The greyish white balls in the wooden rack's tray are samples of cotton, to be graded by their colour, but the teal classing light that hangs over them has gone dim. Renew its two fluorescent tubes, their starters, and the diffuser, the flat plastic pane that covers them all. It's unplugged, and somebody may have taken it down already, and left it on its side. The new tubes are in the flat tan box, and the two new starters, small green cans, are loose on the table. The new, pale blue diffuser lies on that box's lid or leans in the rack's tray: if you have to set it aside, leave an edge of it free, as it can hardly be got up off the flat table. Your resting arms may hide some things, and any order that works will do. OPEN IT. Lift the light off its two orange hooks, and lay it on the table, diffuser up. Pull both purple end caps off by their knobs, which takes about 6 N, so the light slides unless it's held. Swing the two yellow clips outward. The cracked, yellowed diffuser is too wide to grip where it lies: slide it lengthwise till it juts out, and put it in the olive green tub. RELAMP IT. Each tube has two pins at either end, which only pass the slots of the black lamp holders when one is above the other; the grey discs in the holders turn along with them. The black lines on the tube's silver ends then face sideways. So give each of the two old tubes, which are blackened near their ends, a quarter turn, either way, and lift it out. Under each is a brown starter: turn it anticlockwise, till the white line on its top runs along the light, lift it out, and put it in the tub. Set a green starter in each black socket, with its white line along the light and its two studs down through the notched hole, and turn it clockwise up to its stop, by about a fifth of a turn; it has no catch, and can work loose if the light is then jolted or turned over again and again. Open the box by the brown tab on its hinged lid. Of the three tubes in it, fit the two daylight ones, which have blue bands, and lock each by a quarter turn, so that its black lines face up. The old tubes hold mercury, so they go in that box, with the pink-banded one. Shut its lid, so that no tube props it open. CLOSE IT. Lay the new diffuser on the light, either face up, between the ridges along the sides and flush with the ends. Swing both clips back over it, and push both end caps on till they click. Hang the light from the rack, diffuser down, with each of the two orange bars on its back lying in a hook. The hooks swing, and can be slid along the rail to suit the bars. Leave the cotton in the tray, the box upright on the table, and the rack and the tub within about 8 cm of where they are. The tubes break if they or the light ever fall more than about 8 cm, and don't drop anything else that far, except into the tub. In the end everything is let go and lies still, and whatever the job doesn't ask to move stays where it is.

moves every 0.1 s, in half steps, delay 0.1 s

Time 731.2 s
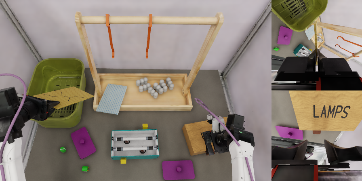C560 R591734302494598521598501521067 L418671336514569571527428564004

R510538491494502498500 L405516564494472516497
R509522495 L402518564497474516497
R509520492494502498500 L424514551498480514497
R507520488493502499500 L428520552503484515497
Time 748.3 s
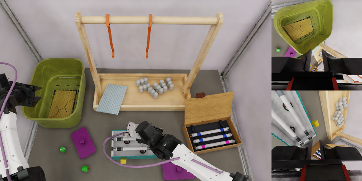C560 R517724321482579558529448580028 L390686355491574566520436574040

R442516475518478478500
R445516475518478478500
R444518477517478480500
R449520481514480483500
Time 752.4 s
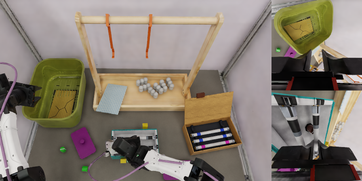C560 R496742320481576562497437577015 L389686355491574566520436574040

R498502499499500502485
R498502499499500502485
R503510487481498497490
R508516475465496495490
R511518471448496493490
R512518463438496493490
R514518462431496492490
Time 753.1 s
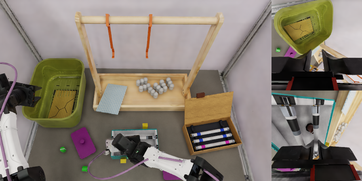C560 R496742320481583553496445584015 L389686355491574566520436574040

R515516457428496492490
R513514456425496493490
R514510455425496493490
R516508453424494491490
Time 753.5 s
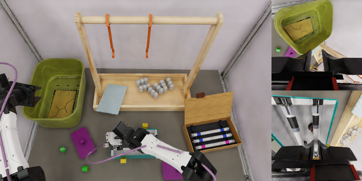C560 R496742320482594529496470595015 L389686355491574566520436574040

R517504452424494491490
R518500450424496491490
R519498449424496491490
R510498469436498496490
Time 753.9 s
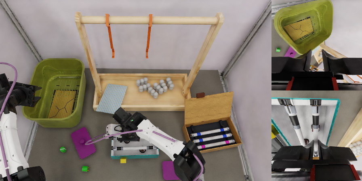C560 R496742319483599500496500600015 L389686355491574566520436574040

R500500490446500499490
R500500490462500499490
R502500488477500499490
R505502488487498500490
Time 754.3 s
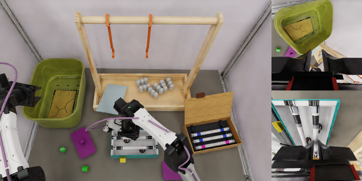C560 R496742320483596477497523597015 L389686355491574566520436574040

R505502488490498500490
R505502488492498501514
R505502488492498501512
R503502490493498499511
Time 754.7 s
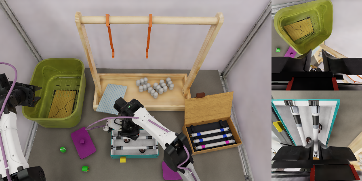C560 R496743320483596476497524597026 L389686355491574566520436574040

R503498490494498498500
R500494490
R501488493
R501472508504500501500
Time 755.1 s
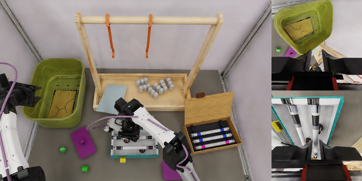C560 R496744319484595474497526596027 L389686355491574566520436574040

R502462523509502502500
R496468530526502503500
R490484528539502504500
R493496520551504501500
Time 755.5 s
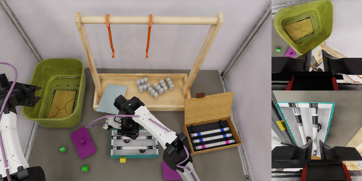C560 R495741321481596477496523597027 L389686355491574566520436574040

R491480524566506505500
R480462527578506510500
R478456533582508511500
R481462536582510511500
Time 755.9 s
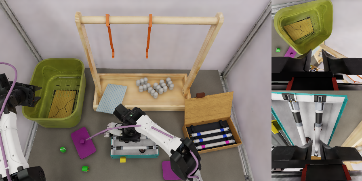C560 R497741318483599500494499600027 L389686355491574566520436574040

R483470536579512511500
R489474532576514511500
R490470528574514512500
R492472519566512511500
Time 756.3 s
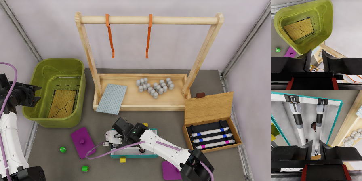C560 R497741318482595525493473596027 L389686355491574566520436574040

R494472513556512510500
R495474509548512511500
R495474509535512511500
R496478505531510510500
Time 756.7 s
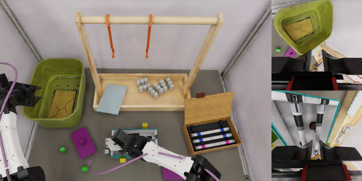C560 R497741318482587546492452588027 L389686355491574566520436574040

R499480502531508510500
R503484497534508510500
R502484494532506508500
R503486497525506508500
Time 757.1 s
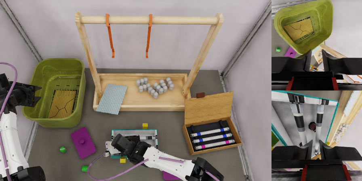C560 R497741318481582554493444582027 L389686355491574566520436574040

R501486498518506507500
R502484501512506507500
R503484500511506506500
R503484500511506506500
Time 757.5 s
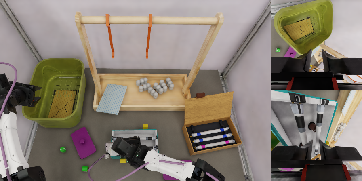C560 R497741317481580557493441581027 L389686355491574566520436574040

R503484500511506506500
R502486501511506506500
R500488503508506506500
R499490507506506505500
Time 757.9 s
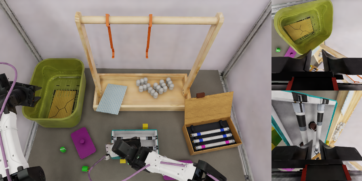C560 R497741316481579559494439579027 L389686355491574566520436574040

R498490509505504504500
R499492507
R499494504
R499496504
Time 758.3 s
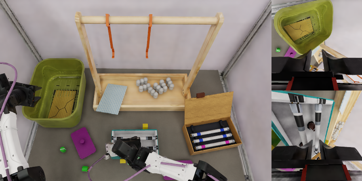C560 R497740317481577561496438578027 L389686355491574566520436574040

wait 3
R500504510500502500500
R497510519500504503500
R496516520500504500500
R495524522
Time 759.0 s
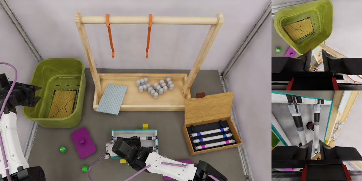C560 R497739318480576562498437577027 L389686355491574566520436574040

R496526515
R494524511
R495520506
R495518503
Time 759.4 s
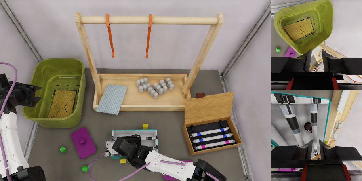C560 R497740320480576562500436577027 L389686355491574566520436574040

R495518503
R496518502
R496516502497500495473
R497508503498500499473
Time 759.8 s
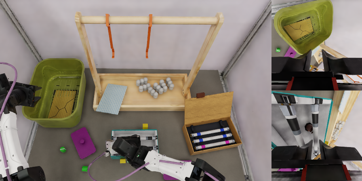C560 R497742320482576562498437577017 L389686355491574566520436574040

R495500503500500500483
R497502497497500500485
R498502499497500500485
R498502499497500500485
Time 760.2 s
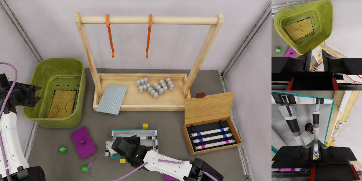C560 R497742320482576562499436577015 L389686355491574566520436574040

R503510487481498497490
R508518475464496496490
R510518469450496495490
R512520463440494494490
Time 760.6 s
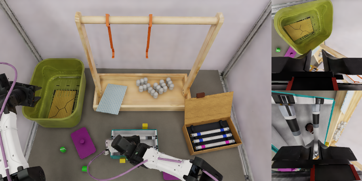C560 R496742320482580557498442582015 L389686355491574566520436574040

R512518461435494493490
R513516459431494495490
R506508477437496497490
R499502492443498500490
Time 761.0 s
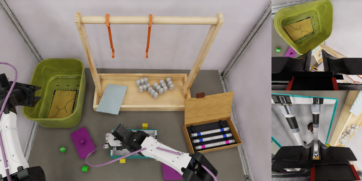C560 R496742320482592534498465594015 L389686355491574566520436574040

R498502493459498500490
R502502488474498500490
R504502480487496500490
R507502480490496500490
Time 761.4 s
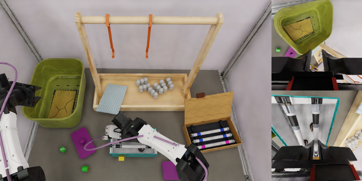C560 R496742322483597518500482598016 L389686355491574566520436574040

R504502480490496500519
R505502481490496500519
R504502480493496499517
R505500488
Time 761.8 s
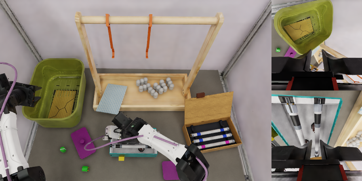C560 R496743320482597514499485599033 L389686355491574566520436574040

R505500494
R507500498
R506500499
R509482505504500498500
R509466510508502499500
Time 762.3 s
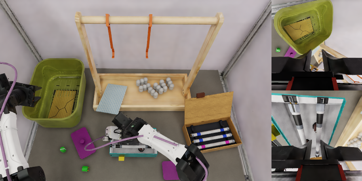C560 R496743320482597514499486599033 L389686355491574566520436574040

R503462515526504500500
R495460519543506505500
R497466510553504505500
R490472502555502506500
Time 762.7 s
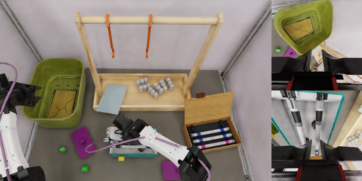C560 R498741320483596520498479598033 L389686355491574566520436574040

R486476507549504507500
R486482507542506506500
R488486505536506507500
R492490504533506507500
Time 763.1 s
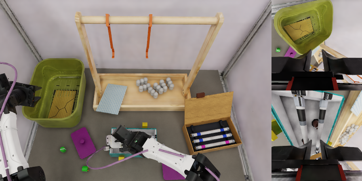C560 R498740318483591538495461592033 L389686355491574566520436574040

R492490501530506507500
R492490501520506507500
R492488504516506506500
R492490504511506506500
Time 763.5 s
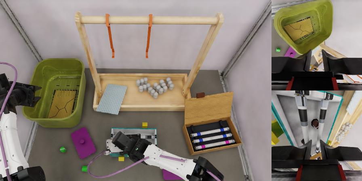C560 R498741317483586547495451587033 L389686355491574566520436574040

R492490504509506508500
R492488504508506506500
R492488504508506506500
R492488504508506506500
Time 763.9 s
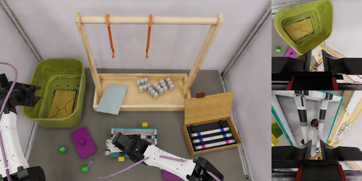C560 R498741317483586549496450586033 L389686355491574566520436574040

R493490505506504505500
R496492505505502504500
R501494506
R502496504
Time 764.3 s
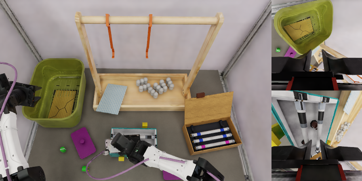C560 R497740317482584551498448585033 L389686355491574566520436574040

R503498503
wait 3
R500508513500504500500
R496512523
R494520529500506500500
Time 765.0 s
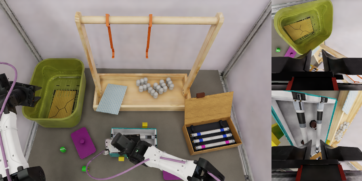C560 R497739318481584552498447585033 L389686355491574566520436574040

R492526532498508499500
R488526527498506499500
R486520520
R484506516
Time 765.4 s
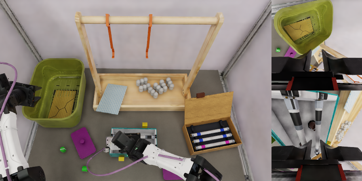C560 R497742320484584551500448585033 L389686355491574566520436574040

R483500514
R486500514
R487502513
R488502511500502500467
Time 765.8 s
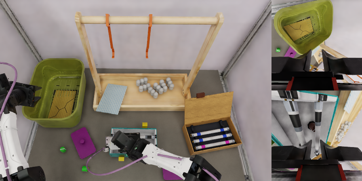C560 R496742321483584552501447585033 L389686355491574566520436574040

R495504506500500500467
R497504503498500499478
R501506498498500499485
R501504498498500499485
